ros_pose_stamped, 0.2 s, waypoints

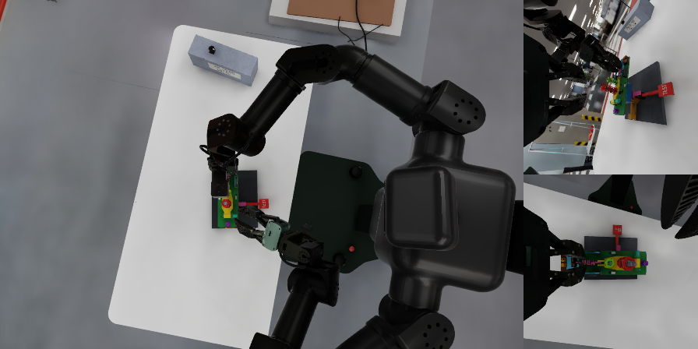R 504 -33 121, -4 18 -98, 97 23 1, 18. L 427 96 237, 87 -18 -46, 4 95 -30, 27. Camera 368 57 1193, 2 -11 -99, -98 -22 1
right_pose: {position: {x: 0.5041, y: -0.0335, z: 0.1209}, orientation: {x: -0.616, y: -0.782, z: -0.061, w: 0.073}}
right_gripper: {position: 0.0176}
left_pose: {position: {x: 0.4270, y: 0.0959, z: 0.2370}, orientation: {x: -0.062, y: 0.853, z: -0.142, w: 0.498}}
left_gripper: {position: 0.0265}

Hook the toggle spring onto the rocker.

right_pose: {position: {x: 0.5051, y: -0.0359, z: 0.1197}, orientation: {x: -0.620, y: -0.779, z: -0.061, w: 0.072}}
right_gripper: {position: 0.0138}
left_pose: {position: {x: 0.4271, y: 0.0961, z: 0.2369}, orientation: {x: -0.062, y: 0.853, z: -0.142, w: 0.498}}
left_gripper: {position: 0.0000}
